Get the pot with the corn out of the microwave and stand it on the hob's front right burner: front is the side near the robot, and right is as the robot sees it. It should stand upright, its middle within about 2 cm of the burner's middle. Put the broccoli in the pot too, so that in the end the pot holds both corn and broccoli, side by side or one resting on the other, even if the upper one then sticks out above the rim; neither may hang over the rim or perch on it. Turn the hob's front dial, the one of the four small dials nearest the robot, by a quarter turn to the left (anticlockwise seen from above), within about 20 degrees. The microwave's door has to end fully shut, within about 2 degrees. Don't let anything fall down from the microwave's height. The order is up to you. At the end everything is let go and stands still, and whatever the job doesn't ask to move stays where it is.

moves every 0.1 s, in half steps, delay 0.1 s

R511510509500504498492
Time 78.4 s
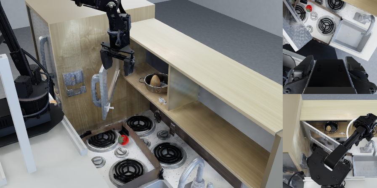C533 R483594421503600501419502558055

R529518516498508496492
R554540536499514492488
R575562553499520490491
R584574566501524488489
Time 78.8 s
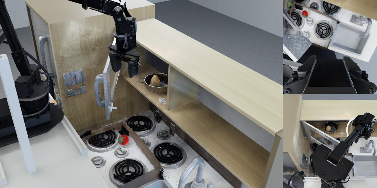C533 R493603428507600500428505569040

R588578570501524486493
R559570574505516478500
R529564580508508474500
R476548585510492469500
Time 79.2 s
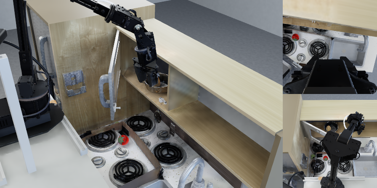C533 R503614440522597501439513578036

R436540584510476465500
R419524571508460462500
R426506559505448458500
R447506545502456462500
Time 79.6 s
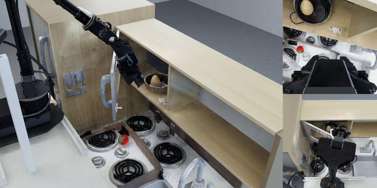C533 R489621454547587516426529561036

R469508540504466466500
R518514533513492479500
R560512530525514486500
R590516528536526494500
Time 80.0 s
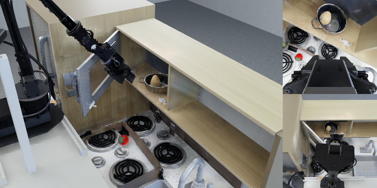C533 R490624459557578524427535559036

R606514529544528495500
R615512522550530499500
R609516519554526506500
R583516517551518511500
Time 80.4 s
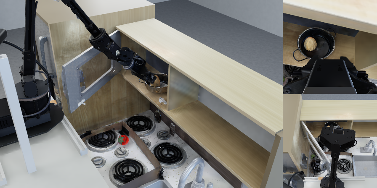C533 R510626466563568538441510580036

R559516518547512515500
R535510512535508512500
R518506507523504512500
R510500503512502505500
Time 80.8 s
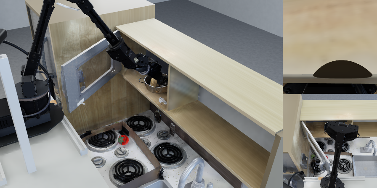C533 R516629470558563551447483583036

R512496499
R512494499
R512496499
R512496501
